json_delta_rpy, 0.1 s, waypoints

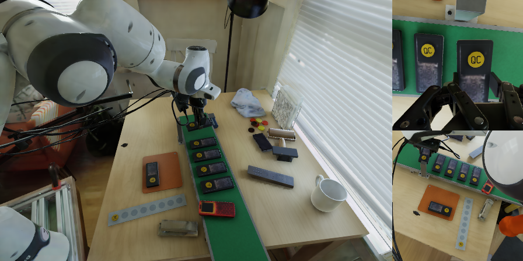R 657 211 103, 2 1 -100, 24 97 1, 50. Camera 303 -359 679, 38 63 -68, 85 -53 -2

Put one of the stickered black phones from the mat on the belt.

{"arm": {"position": {"x": 6.3, "y": 0.0, "z": -35.5}, "rotation": {"roll": -0.6, "pitch": 1.1, "yaw": -5.1}, "grip": 0.34}}
